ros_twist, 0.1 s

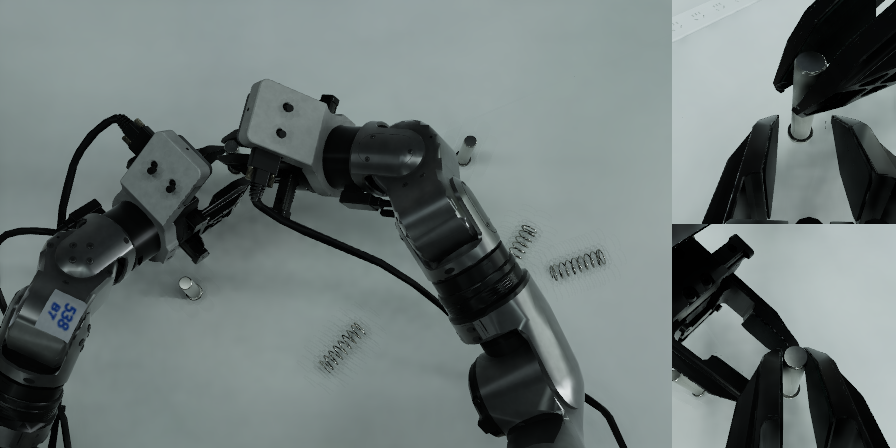R 339 83 138, 15 86 -49, 98 -18 -2, 12. L 331 87 109, 63 -60 -49, -68 -73 3, 30. Camera 111 -13 969, 20 1 -98, 5 -100 0

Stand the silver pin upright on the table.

right_twist: {linear: {x: 0.000, y: 0.000, z: 0.000}, angular: {x: 0.00, y: 0.00, z: 0.00}}
right_gripper: {position: 0.000}
left_twist: {linear: {x: 0.012, y: -0.008, z: -0.005}, angular: {x: 0.00, y: 0.00, z: 0.00}}
left_gripper: {position: 0.026}
